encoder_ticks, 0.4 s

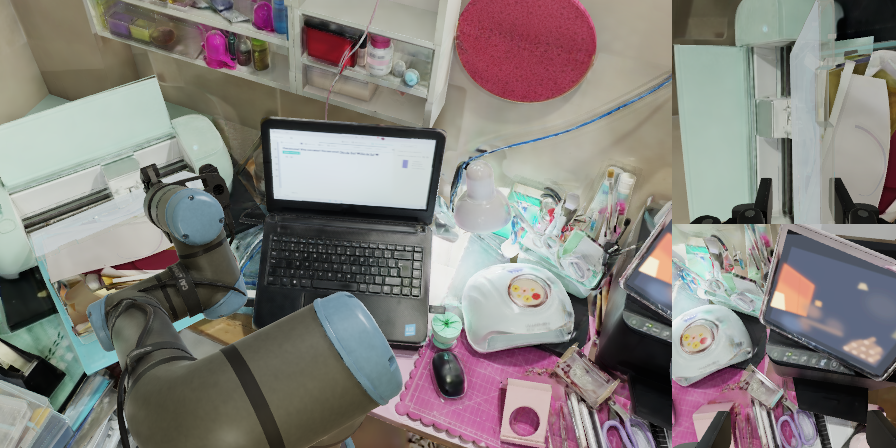R joints -73 -55 -112 -77 84 16, 377 -339 422, 47 0 -88, -2 -100 -1, 87. L joints -45 -81 -135 -2 93 90, 457 561 282, 53 57 -63, -45 -44 -78, 41. Camera -229 50 1174, 62 16 -77, 24 -97 0
1218,1424,771,1171,2999,2232,87,1533,1121,511,2029,3106,3077,41

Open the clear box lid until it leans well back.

1218,1424,771,1171,2999,2232,87,1534,1019,834,1646,3107,3074,42
